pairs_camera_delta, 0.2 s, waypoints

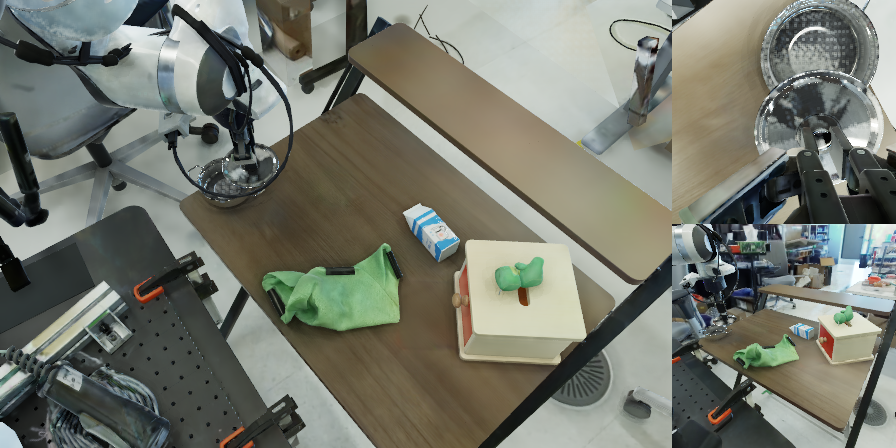R -147 -112 909, 3 53 85, -13 -84 53, 17. Camera 791, 0 -54 -84

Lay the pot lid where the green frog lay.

position x=+74 y=+2 z=+1 rotation rx=-1.1 ry=-2.0 rz=+0.1 grip=-17
